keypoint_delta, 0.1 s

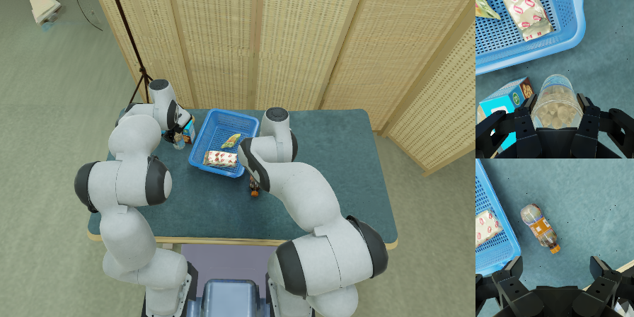R 120 1013 536, 0 100 0, 79 1 -61, 85. L -272 1066 704, 1 100 0, -50 0 -86, 50. Camera 1264, 0 88 48, 100 0 0

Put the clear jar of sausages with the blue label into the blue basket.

R500500500500500500500500500 L531463518506500512489500488
